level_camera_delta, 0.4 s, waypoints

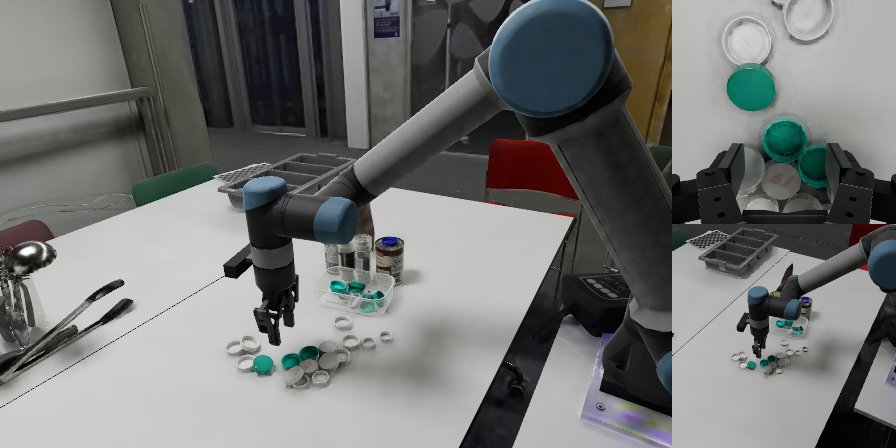R -139 529 695, -1 100 0, 36 0 93, 51. Camera 617, -3 41 91, 100 6 0

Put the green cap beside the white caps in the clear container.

R502511499500500499499
